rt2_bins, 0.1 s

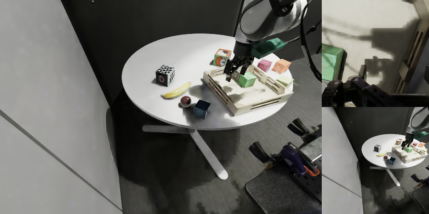R 534 12 109, -2 2 -100, -9 100 2, 85. Camera 146 532 534, 65 -26 -71, -43 -90 -7

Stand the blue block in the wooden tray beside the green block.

0 124 150 128 128 128 140 3
